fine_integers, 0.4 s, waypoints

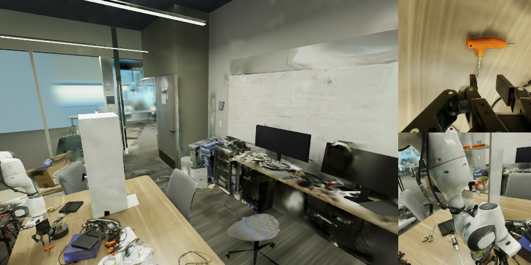R 483 -302 74, 7 -26 -96, 97 26 0, 27. Camera 850 -1805 1152, 50 83 -24, 86 -51 0
48272,-30196,7387,17746,23199,-2451,2673

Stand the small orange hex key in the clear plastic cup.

48255,-30229,894,17875,23153,-2418,2646
